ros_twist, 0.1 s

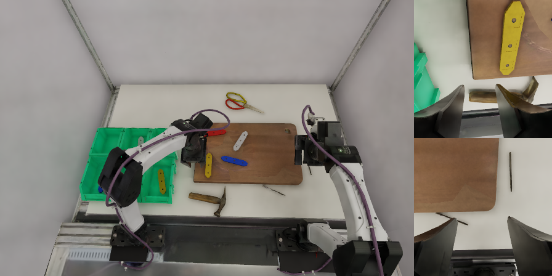R 251 -307 176, 56 -1 -83, -1 -100 0, 70. L 266 98 89, 19 -5 -98, -2 -100 4, 42. Camera -153 13 975, 52 4 -85, 3 -100 -3

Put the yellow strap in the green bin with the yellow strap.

right_twist: {linear: {x: 0.000, y: 0.000, z: 0.000}, angular: {x: 0.00, y: 0.00, z: 0.00}}
right_gripper: {position: 0.070}
left_twist: {linear: {x: 0.013, y: -0.062, z: -0.034}, angular: {x: -0.02, y: 0.02, z: -0.01}}
left_gripper: {position: 0.043}
